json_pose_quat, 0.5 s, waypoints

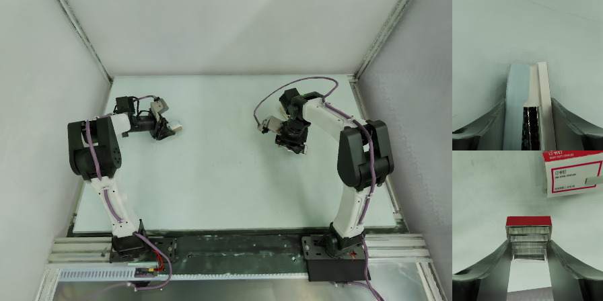R 351 -229 60, 3 1 -100, 95 -30 3, 37. L 461 260 30, 41 -78 -48, -88 -48 4, 42. Camera -104 35 867, 48 0 -88, -1 -100 -1
{"right": {"position": [0.351, -0.229, 0.060], "rotation": [0.006, 0.806, 0.591, 0.013], "gripper": 0.037}, "left": {"position": [0.461, 0.260, 0.030], "rotation": [0.275, 0.746, -0.428, 0.430], "gripper": 0.042}}

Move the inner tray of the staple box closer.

{"right": {"position": [0.372, -0.169, 0.057], "rotation": [0.004, 0.701, 0.713, 0.001], "gripper": 0.034}, "left": {"position": [0.437, 0.247, 0.024], "rotation": [0.282, 0.719, -0.455, 0.443], "gripper": 0.039}}
